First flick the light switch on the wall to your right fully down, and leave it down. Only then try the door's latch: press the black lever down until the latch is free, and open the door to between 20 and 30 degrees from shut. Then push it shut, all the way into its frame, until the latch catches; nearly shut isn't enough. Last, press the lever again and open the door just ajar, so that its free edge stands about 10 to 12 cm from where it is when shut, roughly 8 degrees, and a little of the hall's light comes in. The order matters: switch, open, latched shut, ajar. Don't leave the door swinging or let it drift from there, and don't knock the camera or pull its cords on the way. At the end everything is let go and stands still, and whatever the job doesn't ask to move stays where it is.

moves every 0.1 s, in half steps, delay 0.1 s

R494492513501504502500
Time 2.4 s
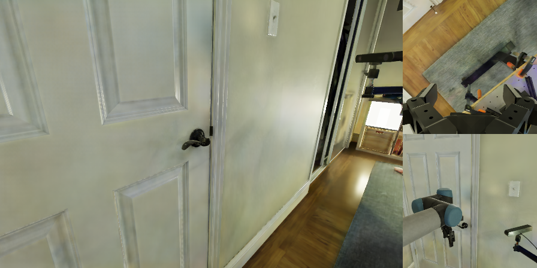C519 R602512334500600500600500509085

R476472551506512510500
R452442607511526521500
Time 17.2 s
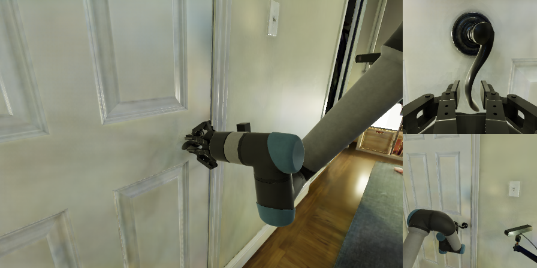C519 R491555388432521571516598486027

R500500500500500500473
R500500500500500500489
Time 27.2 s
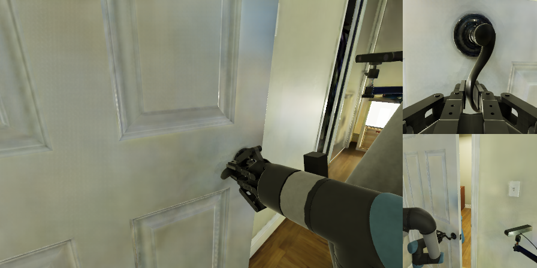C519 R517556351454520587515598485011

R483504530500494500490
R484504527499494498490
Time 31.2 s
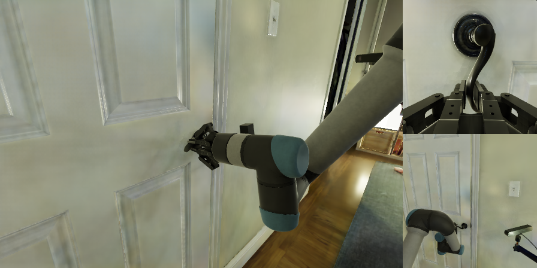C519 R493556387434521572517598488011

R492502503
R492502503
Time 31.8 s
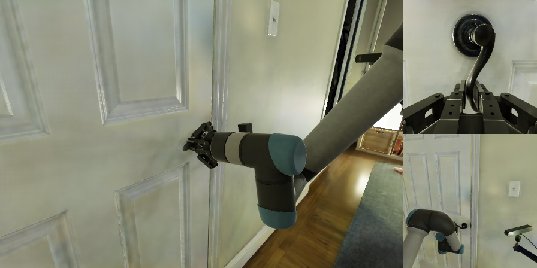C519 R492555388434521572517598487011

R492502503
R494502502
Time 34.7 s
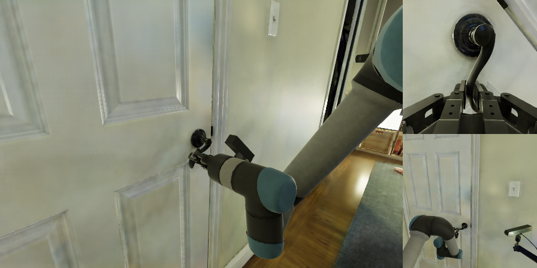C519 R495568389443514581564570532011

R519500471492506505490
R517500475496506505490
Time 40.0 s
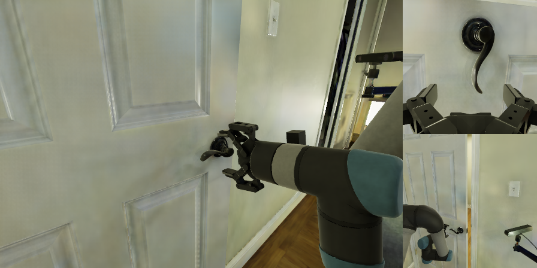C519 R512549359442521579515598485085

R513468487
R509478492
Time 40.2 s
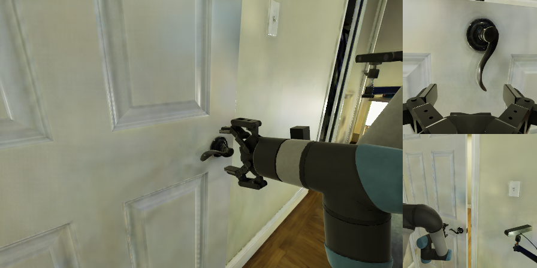C519 R513547358442521579515598485085

R506488498
R503494501
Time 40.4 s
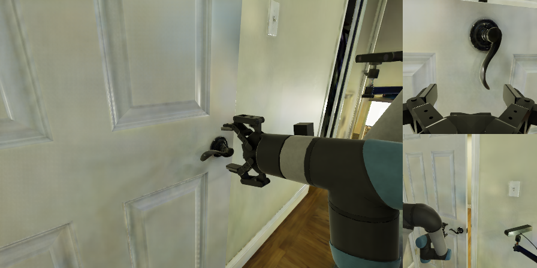C519 R514546358442521579515598485085

R503494501
R503494501
R503494501
R501496502
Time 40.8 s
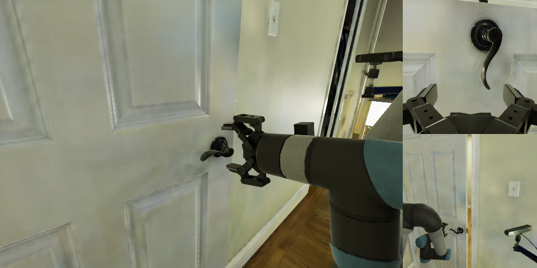C519 R514545358443521579515598485085

hold
hold
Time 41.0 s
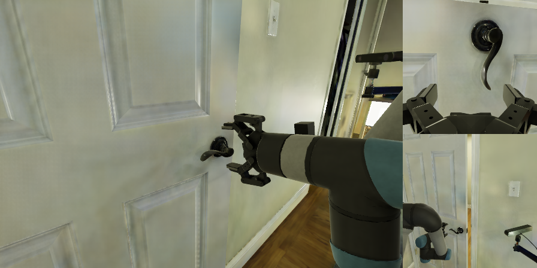C519 R514545358443521579515598485085

hold
hold
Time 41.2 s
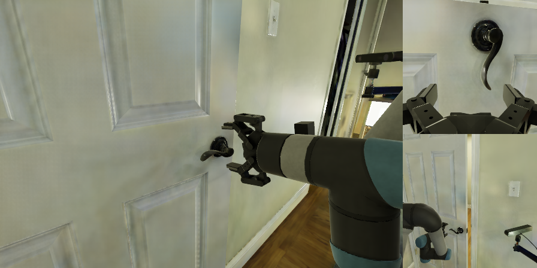C519 R514545358443521579515598485085

hold
hold
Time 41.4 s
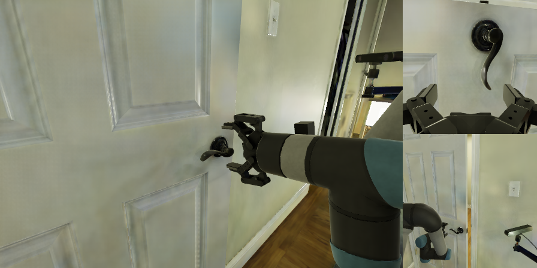C519 R514545358443521579515598485085

hold
hold
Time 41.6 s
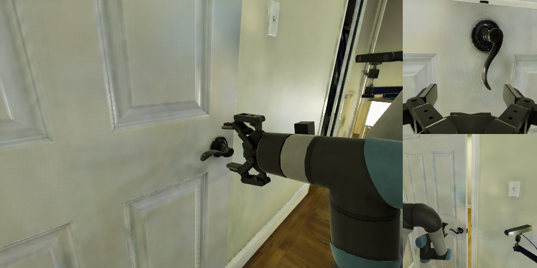C519 R514545358443521579515598485085

hold
hold
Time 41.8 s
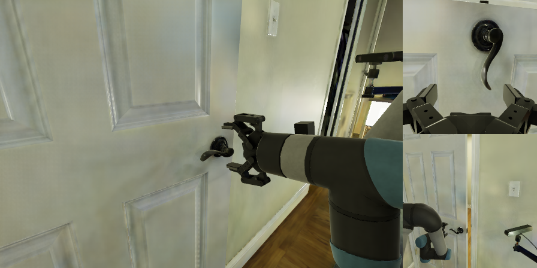C519 R514545358443520579515598485085

hold
hold
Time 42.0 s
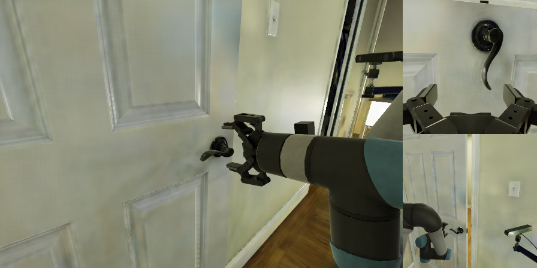C519 R514545358443520579515598485085

done
